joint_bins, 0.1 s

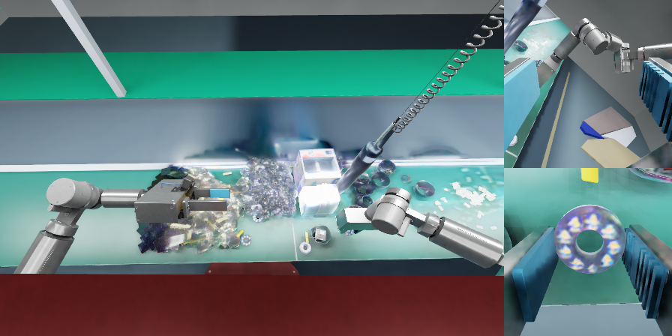R joints 119 -61 25 89 39 -79 -127, 253 -343 57, -1 -1 -100, 0 -100 1, 39. L joints -80 -79 108 -116 -92 69 31, 245 68 366, 0 -100 0, -71 0 70, 58. Torso joints 333. Base. Head 0 60. Camera 59 1 835, 50 0 -87, 0 -100 0

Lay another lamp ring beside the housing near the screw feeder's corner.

128 129 129 127 129 129 127 100 128 128 128 128 128 128 128 199 128 128 128 128 128 128
